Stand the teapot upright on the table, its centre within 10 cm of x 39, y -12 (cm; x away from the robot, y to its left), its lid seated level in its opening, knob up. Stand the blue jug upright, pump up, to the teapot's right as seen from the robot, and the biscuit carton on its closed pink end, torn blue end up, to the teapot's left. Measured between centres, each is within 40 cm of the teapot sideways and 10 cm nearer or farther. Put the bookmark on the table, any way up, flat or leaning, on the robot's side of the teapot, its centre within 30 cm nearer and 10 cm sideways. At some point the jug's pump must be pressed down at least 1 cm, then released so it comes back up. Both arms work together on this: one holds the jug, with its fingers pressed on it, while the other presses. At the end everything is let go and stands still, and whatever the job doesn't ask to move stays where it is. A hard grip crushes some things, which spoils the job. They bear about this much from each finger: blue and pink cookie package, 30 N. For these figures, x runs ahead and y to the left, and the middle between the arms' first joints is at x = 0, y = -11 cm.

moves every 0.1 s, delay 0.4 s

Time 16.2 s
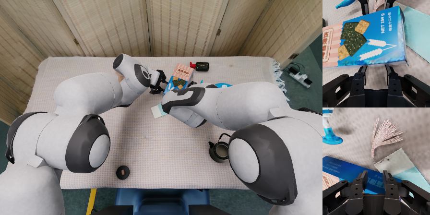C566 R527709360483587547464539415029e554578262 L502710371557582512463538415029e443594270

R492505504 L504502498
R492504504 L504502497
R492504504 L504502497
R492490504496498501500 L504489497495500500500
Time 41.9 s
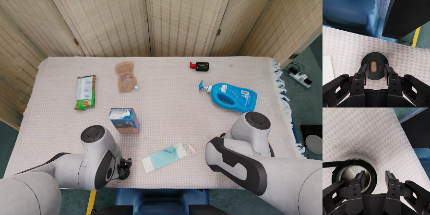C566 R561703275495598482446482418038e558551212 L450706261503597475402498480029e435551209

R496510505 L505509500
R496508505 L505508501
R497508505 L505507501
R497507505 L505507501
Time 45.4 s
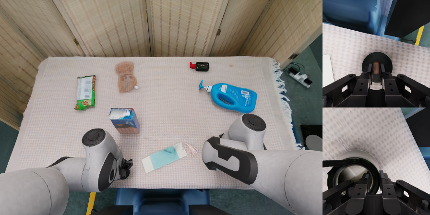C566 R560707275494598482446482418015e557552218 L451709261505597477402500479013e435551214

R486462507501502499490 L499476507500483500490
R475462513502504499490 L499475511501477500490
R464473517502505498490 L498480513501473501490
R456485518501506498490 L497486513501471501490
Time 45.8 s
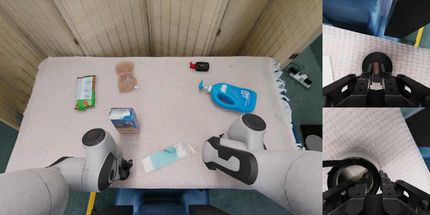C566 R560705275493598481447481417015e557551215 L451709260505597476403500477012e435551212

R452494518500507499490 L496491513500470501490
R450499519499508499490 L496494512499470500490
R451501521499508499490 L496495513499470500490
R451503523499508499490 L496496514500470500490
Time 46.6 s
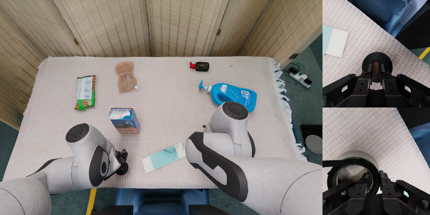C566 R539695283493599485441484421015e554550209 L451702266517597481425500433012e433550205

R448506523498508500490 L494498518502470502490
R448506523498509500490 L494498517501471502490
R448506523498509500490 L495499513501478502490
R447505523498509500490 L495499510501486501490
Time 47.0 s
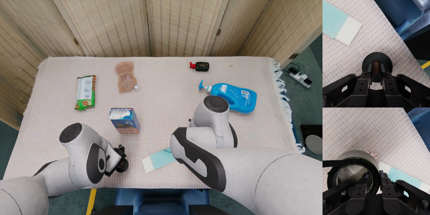C566 R525694288492599485436483425015e551551215 L451701269521597486446499416012e433550205

R447505523498509500490 L496500508502492501490
R447506523498509500490 L496500507502495501490
R450508521498508500490 L496500506502496502490
R453511520498508500490 L496500506501496502490
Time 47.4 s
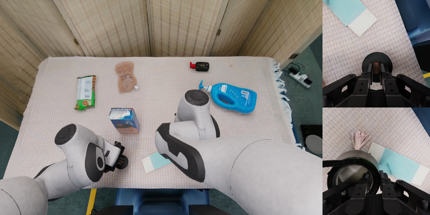C566 R510694294491599486431484429015e546553222 L450700271524597490466499406012e433550205

R466511515498506500490 L497500504501497502490
R474517512499505500490 L498501502
R481522509499505500490
R485520507499504500490
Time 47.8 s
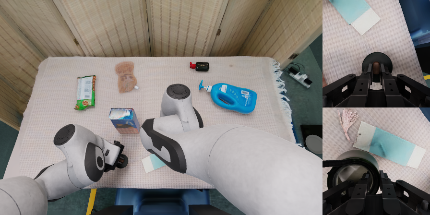C566 R499694299491599486428484433015e543555227 L450700272523597492468499405012e433550205

R487521507500504501490
R488521508501503501490
R489519508502503501490
R489518507502503501490
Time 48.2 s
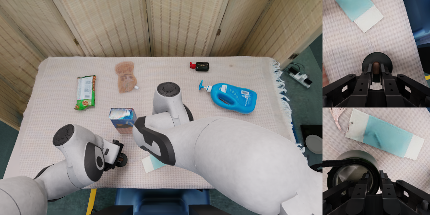C566 R495698300491598484427483434015e540558232 L449700273523597493470500405012e433550205

R489517506502503501490
R489516506501503501490
R489513506501503501490
R489513507502503501490
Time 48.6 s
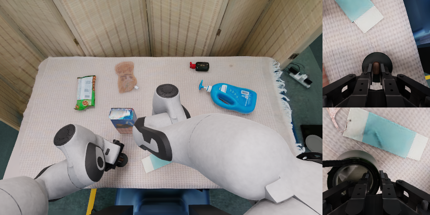C566 R494702300491598484426483435015e539559235 L449700273523597493470500405012e433550205

R489514507502503502490
R490513506502503502490
R490511506502503501490
R490509506502502501490
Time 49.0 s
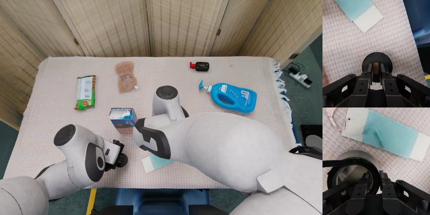C566 R494704300491598483426482435015e538560237 L449700273522597492470500405012e433550205

R490507506502502502490
R490506506502502502490
R490506505502502502490
R491506504
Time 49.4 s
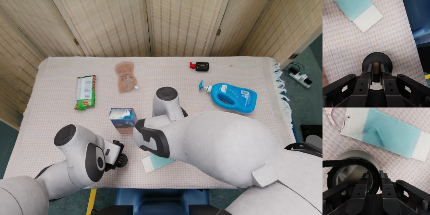C566 R494706300491598484426483435015e538561238 L449700273522597492469499405012e433550205

R494505503
R497503502
R499503501
R500503501
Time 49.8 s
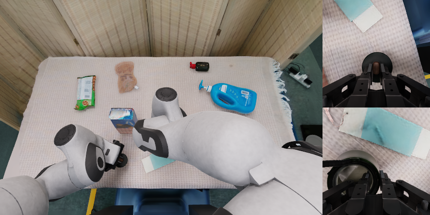C566 R492707301490598485426483435015e537562238 L449700273522597492469499405012e433550205

R500503500
R500503500
R500503500499501500523
R500503500500501500523
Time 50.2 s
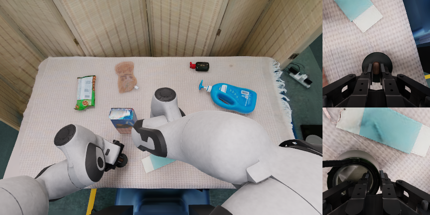C566 R492707302489598486425483436015e537562239 L449700273522597492469499405012e433550205

R500503500500500499523
R501502499499500499514
R503485501499500499505
R505468504
R506465503
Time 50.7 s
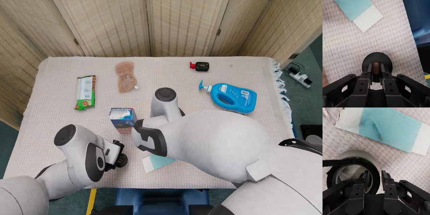C566 R491708302489598486425482437036e537562240 L449700273522597492469499405012e433550205

R510454502
R513448501
R516443501
R515453500
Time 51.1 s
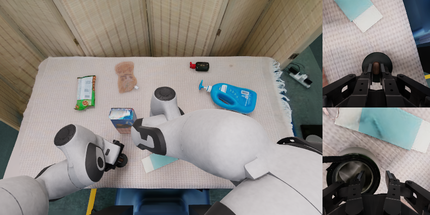C566 R490705304488598486424482437038e537562239 L449700273522597492469499405012e433550205

R523458505499496497500
R530464510499494495500
R538472518499492494500
R542478524499490494500
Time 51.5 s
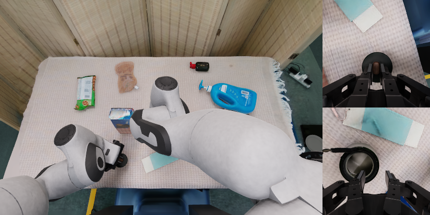C566 R491693307487598486424481437038e540558233 L449700273522597492469499405012e433550205

R544483528499488494500
R544488529499488494500
R543492530499487494500 L511493504
R542495531498487494500 L522488508499500500490
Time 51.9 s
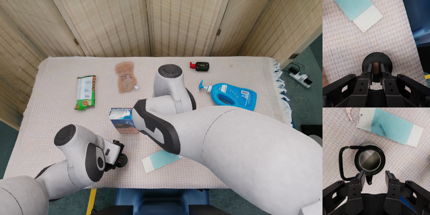C566 R497685313490599487426484435038e543557231 L449700273522597492469499405012e433550205

R542497531498487494500 L534481512498500501490
R542498532498487494500 L544476514497501501490
R542498532498487494500 L549474513496501500490
R542499532498487493500 L550473512496501500490
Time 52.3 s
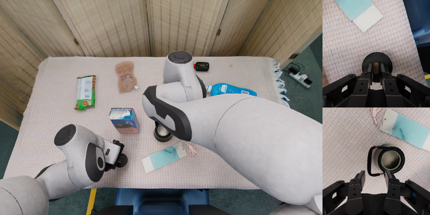C566 R508682322495599488431488429038e544558234 L450700274522597493470499405012e433550205

R541500532498487493500 L549474512496500500490
R541500532497487493500 L548475513495500500490
R541501533497487493500 L547477515495500501490
R542502533497487493500 L547480517494501501490
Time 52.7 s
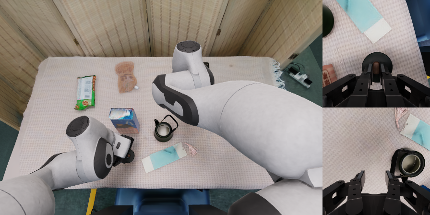C566 R519683333500599489437492423038e545561240 L461694278520598491470498405012e435550203

R542503534498487493500 L547485521494501501490
R542504533498487493500 L547490524493501501490
R541505532498487493500 L545496529493501501490
R541505532497488493500 L544500532493501501490
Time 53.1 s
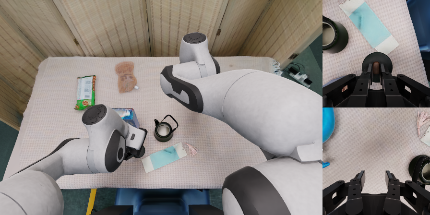C566 R530685344506599490445495417038e546565247 L474686284518598490470495405012e436550205

R539504530497488494500 L540505532493501501490
R537504529497489494500 L537508531493501500490
R533503525497490494500 L532509528493500500490
R530502522498491494500 L528509525493500500490
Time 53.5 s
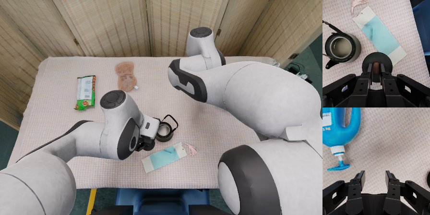C566 R540688354511599492453498412038e547570254 L485683292516598488470493405012e438552212

R522498514497492495500 L521507517494501500490
R520497512497493495500 L519506514495501500490
R519496510497493495500 L516505512495501500490
R518495508498493495500 L515503509496501500490
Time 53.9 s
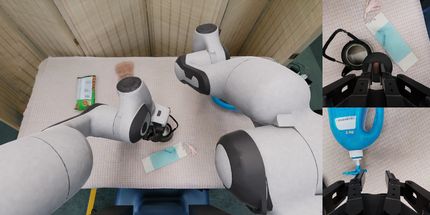C566 R548691362514599493458499409038e548575259 L491685301516598485471490405012e440554223

R518495507498494495500 L514503509496501500490
R517494506498494495500 L513503508496501501490
R517494506498495496500 L512503507496501501490
R515493504497495496500 L511502505496501500490
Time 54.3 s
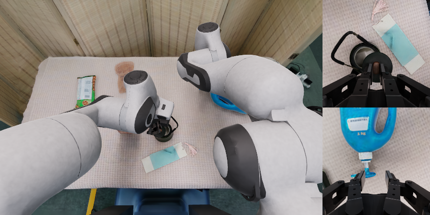C566 R550693365515599494461500408038e549578262 L494687305515597483471488405012e441556229

R516494504497495496500 L511502505496501500490
R516494504497495496500 L510502505496501500490
R515493503497495496500 L509502505496501500490
R513492501497495496500 L508501503497501500490
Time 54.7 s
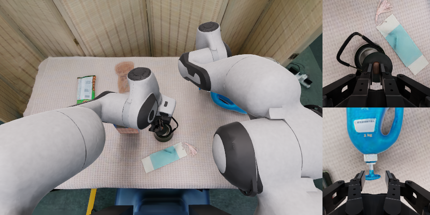C566 R552694367516599494463501407038e549580263 L495688307515597483471488405012e442558231

R512491499497496496500 L507501501497501500490
R511491498497496496500 L506500500497501500490
R510490497497496496500 L506499499497501500490
R510490497497496496500 L506499499497501500490
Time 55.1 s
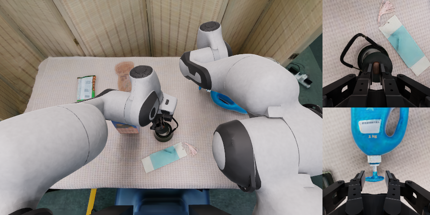C566 R553694369516598494464501407038e550581264 L496688309515597482471487405012e442559233

R508491498498497497500 L506499499
R505494498499498498500 L504500500
R502496498 L503500500
R499498498
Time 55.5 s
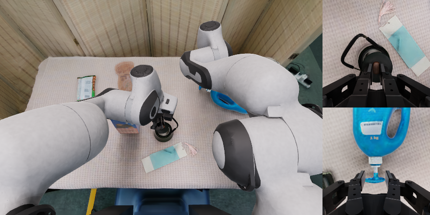C566 R555693369518598493466500406038e550581264 L497688309515597481471486405012e443559234

R498498498
R498498498
R500498498
R501498498
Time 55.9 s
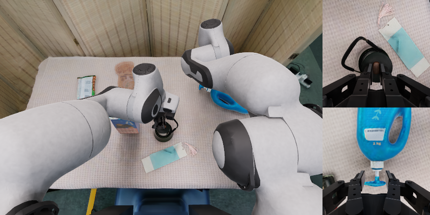C566 R556693369520598493467499406038e550581264 L498688309515597479470484406012e443560235

R501499498
R500499498
R500500498
R500501498
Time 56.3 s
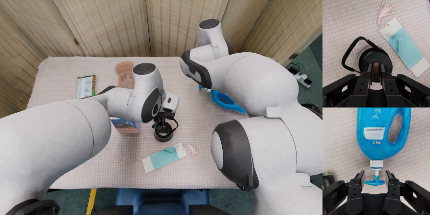C566 R556692369520598493468500405038e549581264 L498689309515597479470484406012e443560235

R500501498
R500501498
hold
hold
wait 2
